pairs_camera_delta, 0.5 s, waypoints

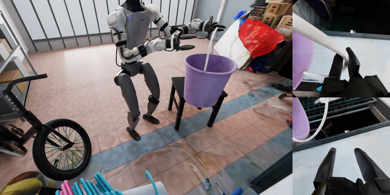R 229 -275 665, 94 3 -33, -24 -62 -75, 45. L 443 -405 792, 69 45 -56, 4 -80 -60, 7. Camera 1147, 0 -78 -62

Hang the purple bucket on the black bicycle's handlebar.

R: position x=+0 y=+2 z=+0 rotation rx=-0.4 ry=+0.1 rz=+0.9 grip=-1 | L: position x=-65 y=+80 z=-93 rotation rx=+0.5 ry=+12.1 rz=+9.1 grip=-7
